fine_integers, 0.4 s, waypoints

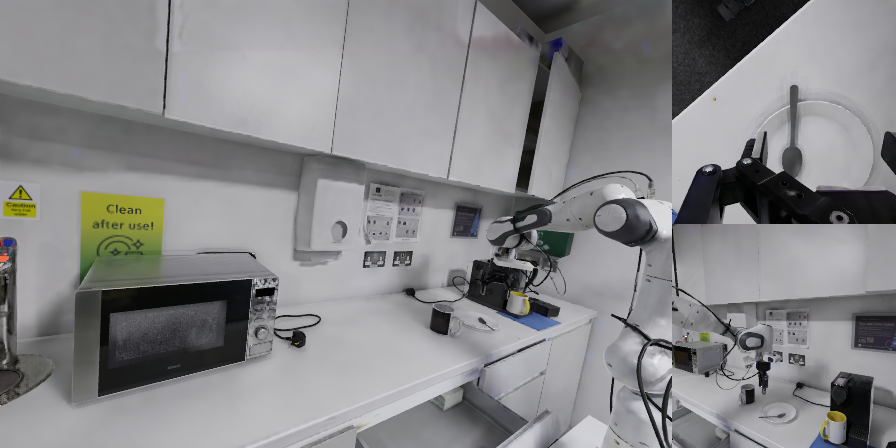R 491 -210 163, -5 6 -100, 60 80 2, 88. Camera -119 965 501, 86 -50 -10, -49 -86 12
49075,-20954,16283,-9675,-29188,-688,8800

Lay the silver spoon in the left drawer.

48870,-21989,16235,-9389,-28872,-504,8793
